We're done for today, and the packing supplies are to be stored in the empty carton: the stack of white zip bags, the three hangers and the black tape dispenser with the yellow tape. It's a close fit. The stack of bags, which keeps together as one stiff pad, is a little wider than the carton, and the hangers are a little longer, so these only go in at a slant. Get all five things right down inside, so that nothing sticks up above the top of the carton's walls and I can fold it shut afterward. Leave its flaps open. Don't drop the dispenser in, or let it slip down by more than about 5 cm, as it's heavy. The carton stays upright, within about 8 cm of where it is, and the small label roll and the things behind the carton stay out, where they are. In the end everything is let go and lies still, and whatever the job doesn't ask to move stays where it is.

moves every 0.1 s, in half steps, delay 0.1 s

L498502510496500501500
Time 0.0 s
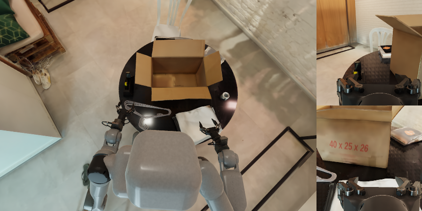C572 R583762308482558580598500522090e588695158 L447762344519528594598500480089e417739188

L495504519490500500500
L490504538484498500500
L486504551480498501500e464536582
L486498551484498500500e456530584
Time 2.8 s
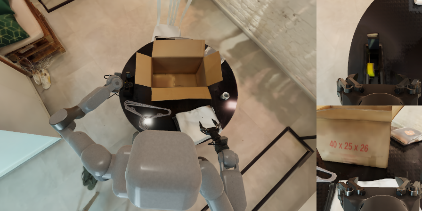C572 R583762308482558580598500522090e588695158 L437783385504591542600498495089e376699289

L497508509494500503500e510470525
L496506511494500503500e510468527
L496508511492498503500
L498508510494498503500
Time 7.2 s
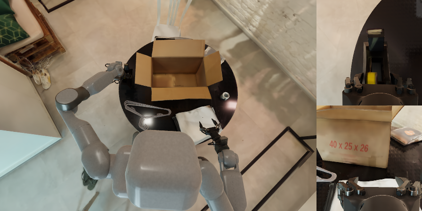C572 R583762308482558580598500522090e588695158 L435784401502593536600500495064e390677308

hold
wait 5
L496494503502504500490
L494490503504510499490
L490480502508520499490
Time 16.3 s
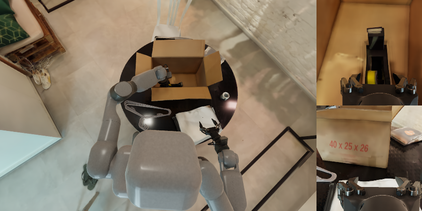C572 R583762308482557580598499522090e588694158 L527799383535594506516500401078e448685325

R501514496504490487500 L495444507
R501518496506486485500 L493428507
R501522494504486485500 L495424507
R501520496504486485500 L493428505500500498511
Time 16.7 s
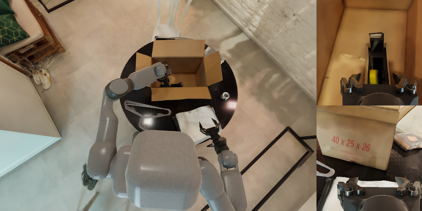C572 R583764308481556581594487531090e590693159 L525787384535594506516500401078e443677326

R499520496505486483500 L491428505500500498511
R501522496505486483500 L487426508502502500508
R501516496502490490500 L493448505
R501516496502490488500 L483452507
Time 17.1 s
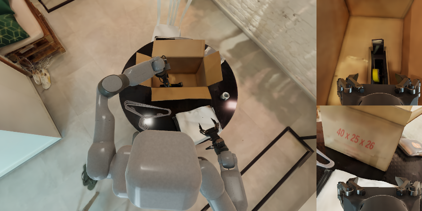C572 R583767308480554581589476538090e592692160 L523773385535593506516501401089e438668326

R500516498506486485500 L471448507500502498500
R501520496505486483500 L460434518
R503516495504492487500 L474456512504500497500
R502514498504492489500 L473460506
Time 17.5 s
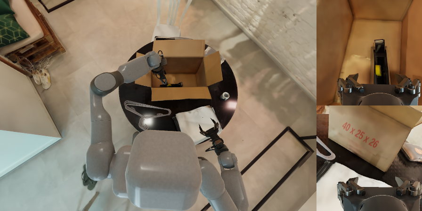C572 R583769308479553582583465544090e594691161 L517764387536593506515500401089e433662325

R504516497506488485500 L462454500502502498500
R504518497505486483500 L453440507
R502514498504490489500 L466460505
R502512500504490489500 L468464501504500497500
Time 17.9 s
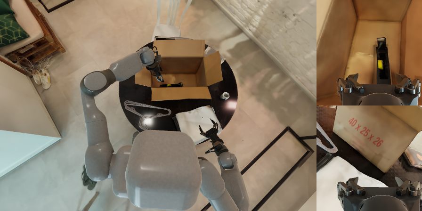C572 R583772307477552582574454550090e596691162 L509754388538592507515502401089e424654322

R502516500506488485500 L455458499e462456480
R502518500505486483500 L444446505503498495500e460448474
R502514500504490489500 L464462502
R504512499506490487500 L459470498502496498500
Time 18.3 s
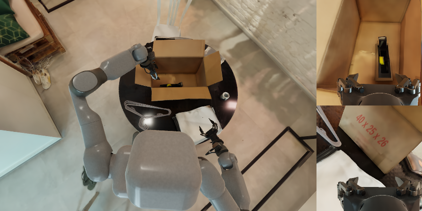C572 R584775307475551582564445554090e597692163 L500745388540591509516503401089e417647318

R504516499507486481500 L454464493501496496500
R502518498505486483500 L445456500503494495500e457462470
R502520500507484481500 L447458496503494495500e461460468
R504522499508480476500 L443458495503494495500
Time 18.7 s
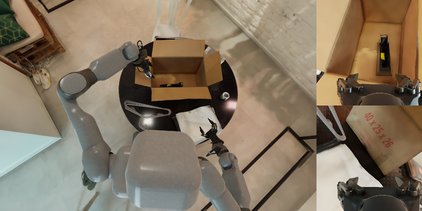C572 R584777307473550582552436556090e599693164 L492739387543590511519503402089e409643314

R504518499505486483500 L455470497501494496500
R504518499507484483500 L459470494501494496500
R500522498510478476500 L450466492501492494500
R506528499512478472500 L439460495503488491500e451474455
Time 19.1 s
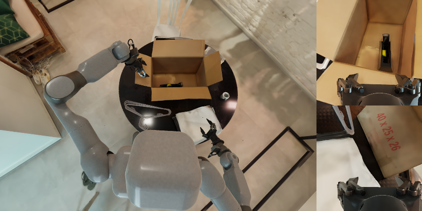C572 R584781306470550581533425558090e601694166 L482731386546588514524504403089e401639307

R504526499512478472500 L442462491501488492500e454474452
R504526499510478472500 L440462491503486491500
R504526499510478472500 L440462491503484491500
R504526499512478474500 L442462491503484491500
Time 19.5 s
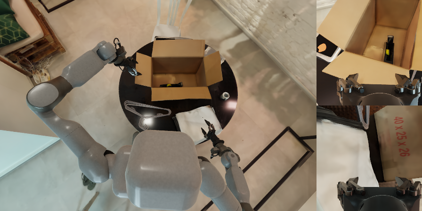C572 R585786306467550580506416554090e602697168 L470723385550584520533503406089e390636298

R502526498510478474500 L446460490502484490500
R502516500506486485500e521496517 L467478495501490494500e485480468
R502512502504490489500e523494517 L471482496499490496500e494474473
R502520498502490488500 L465478493500488498500
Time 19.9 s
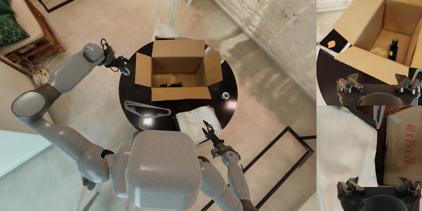C572 R585790306464549579487413548090e605699171 L461717383553581526542501409089e382635289

R502520498502492490500 L459476496501488496500
R500510500503496495500 L479488497502494498500
R502516500502498498500 L486490498502494498500e503478483
R502522500 L483488497500494498500e505472481
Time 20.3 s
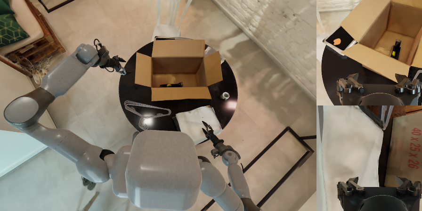C572 R585793306463550578480413546090e607699173 L455713382553580529548500412089e379633284

R502524502 L480490499500494500500
R500518502502498498500e510506513 L486492498500494498500
R500514502e510502511 L492496499
R500514500 L496498501e516472496
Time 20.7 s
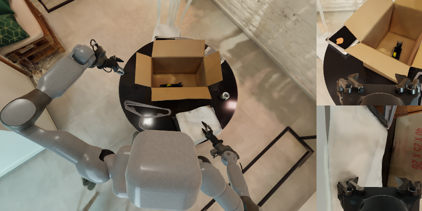C572 R585796306463550579479413545090e607701174 L452712381553579531551499414089e379630281

R502516500 Le522466499
R502520498 L494500503
R503520495 L496502503
R503516493
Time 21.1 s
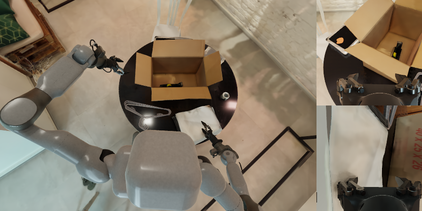C572 R585798307463549579479413544090e608702176 L452712381553579531552499414089e381627281

R503512493 Le508488499
R503512493 Le508488499
R503512493
R503512493
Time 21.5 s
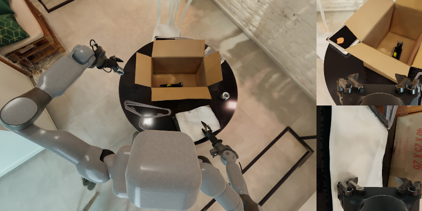C572 R585798307463549579479413544090e608702176 L452712381553579531552499414089e382626281

R503510493
R503510493
R503510493
R503510493
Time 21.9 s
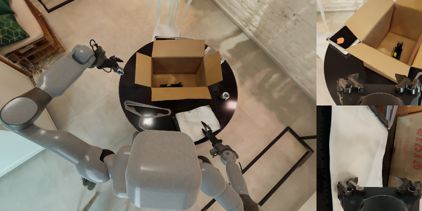C572 R585798307463549579479413544090e608702176 L452712382553579531552499415089e382626281

R503510493
R503510493
R503510493
R503510493
R507510483
R510510470
R517512451
R519514438
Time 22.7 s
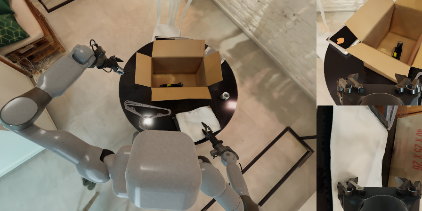C572 R586798303462548579478412543090e607700174 L452712382553579531552499415089e382625281

R522516434
R522514432
R524514432
R524514432
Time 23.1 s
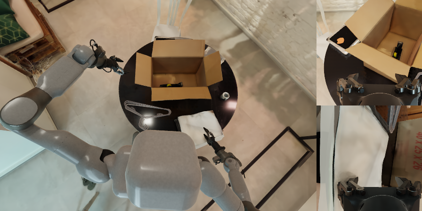C572 R589798292462548579478412543090e606695170 L452712382553579531552499415089e382625281

R520514444e503468493
R515516453e506472497
R509498468
R507482477
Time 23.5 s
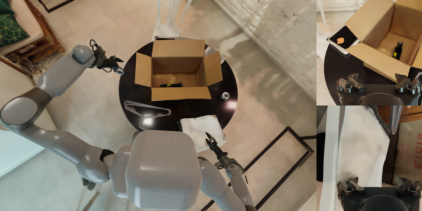C572 R592798285463549579478413544089e605690169 L452712382553579531552499415089e382625281

R509472464500500502500
R512470450507502505500
R522490432509504505500
R525504425511504504500e495492495
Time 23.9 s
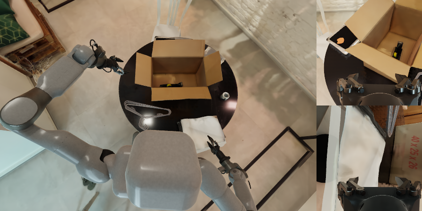C572 R593792278462545581480411540089e604685166 L452712382553579531552499415089e382625281

R525512423511502506500e500502500
R522516422509500507500
R525516429511502504500
R522516436509504505500
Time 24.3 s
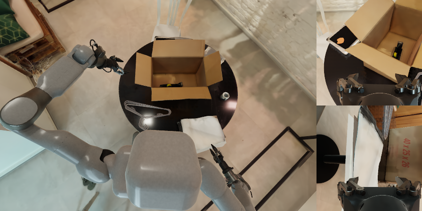C572 R598792263461535585485406532089e603686165 L452712382553579531552499415089e382625281

R516514457505504503500
R510522474504502501500
R507528481
R507530483504502501500
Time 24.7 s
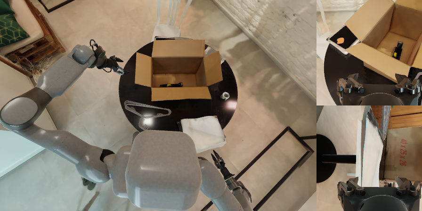C572 R600796255461530587487405528089e601690165 L452712382553579531552499415089e382625281

R506524485
R502518490
R501514496
R500514500
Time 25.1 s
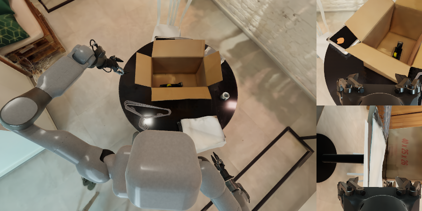C572 R601800252462529588488404526089e601696166 L452712382553579531552499415089e382625281

R500516502
R500514500
R500514500
R500512500
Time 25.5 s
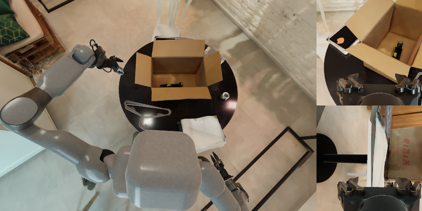C572 R601802252462529588488404526089e600698167 L452712382553579531552499415089e382625281

R498508500
hold
hold
hold
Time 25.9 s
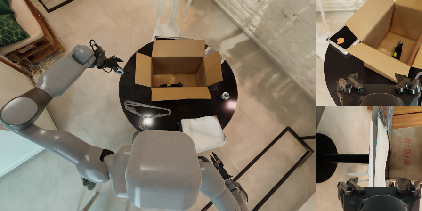C572 R601804253462529588488404526089e600700168 L452712382553579531552499415089e382625281

hold
R496500513502500502500
R494500525505502503500
R487498545507504503500
R483498557507506503500
R478494566509506505500
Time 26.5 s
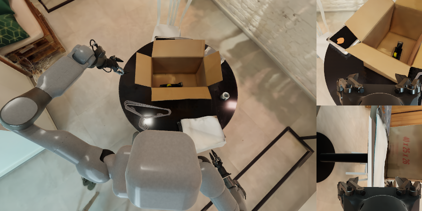C572 R599804260464525590490403523089e599703168 L452712382553579531552499415089e382625281

R478494568511504504500
R482496553509504503500
R488496542504504501500
R493494521505502505460
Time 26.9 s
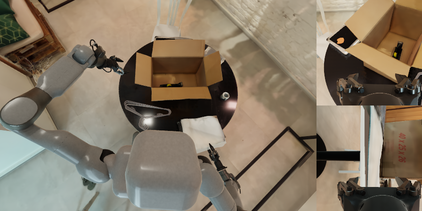C572 R596804270466521592492402519089e597708169 L452712382553579531552499415089e382625281

R497490509509500507460
R500498500509500507460
R500496502507502507460
R501496504505502505460
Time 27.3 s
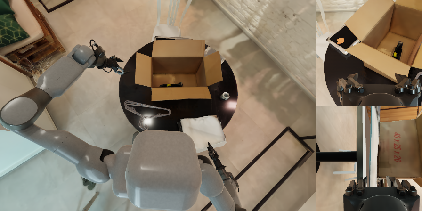C572 R595803271465514593497401514035e596711170 L452712382553579531552499415089e382625281

R501496504502500502465
R500498502500500500481
R500498502500500500489
R500498502500500500490
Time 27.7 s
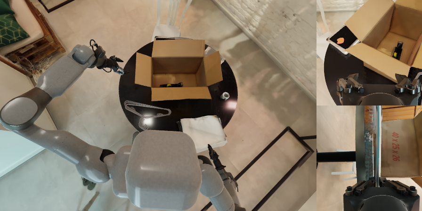C572 R595802271465513593498401513010e596712171 L452712382553579531552499415089e382625281

R500498502500500500491
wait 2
R500482502
R500466502
R497434505
R495410507
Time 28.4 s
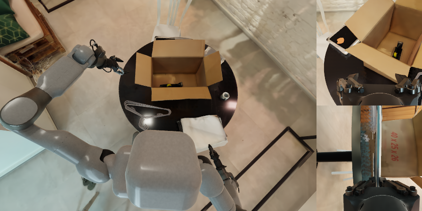C572 R595798272466514593497401513010e597708169 L452712382553579531552499415089e382625281

R494420503
R494446501
R496474501
R498488500
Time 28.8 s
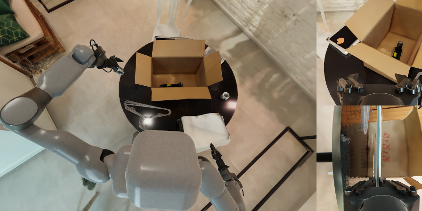C572 R594785272465513593497401513010e597697165 L452712382553579531552499415089e382625281

R500496500
R500496502
R500496502
R500496502
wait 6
R496486499504500501491
R490472498508502501491
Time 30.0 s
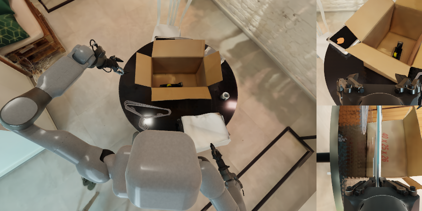C572 R594784272465512593498401512010e597696164 L452712382553579531552499415089e382625281

R478440491514504500491
R468416487520506501491
R464400487523506503491
R462396490523506503491
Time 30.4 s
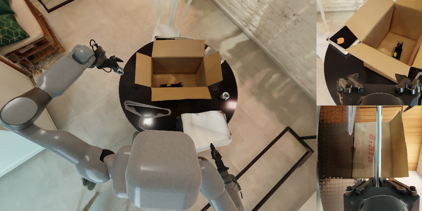C572 R590770271468500595499400500010e593692160 L452712382553579531552499415089e382625281

R461392498523504503491
R460394506521504503491
R460398527517502503491
R460402541515502504491
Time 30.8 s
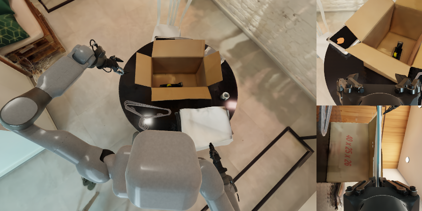C572 R582748273471485594501401484010e587685156 L452712382553579531552499415089e382625281

R464424552509500503491
R468444556503498504491
R472458557498496502491
R474464557496496503491
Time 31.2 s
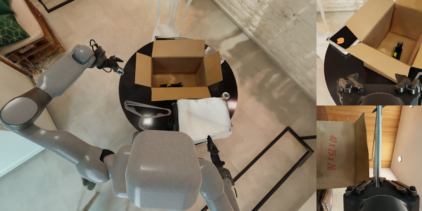C572 R576734283471480594503402480010e586682154 L452712382553579531552499415089e382625281

R475470559496496501491
R473472559496494501491
R473472561494494503491
R473474563494494503491
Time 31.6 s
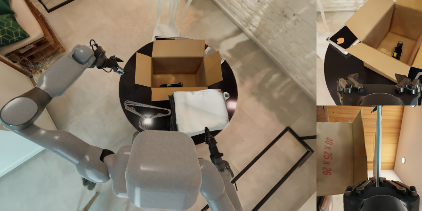C572 R571729295469484594505401485010e589682156 L452712382553579531552499415089e382625281

R471474563494494501491
R474476565492494501491
R473476563492494501491
R471476563492494499491
